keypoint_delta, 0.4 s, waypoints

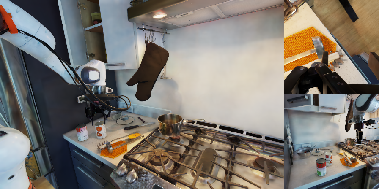R -273 334 721, -9 99 -13, -96 -12 -25, 61. Camera 563, -2 25 97, 100 8 0

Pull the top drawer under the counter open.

R340591559533486509587508471
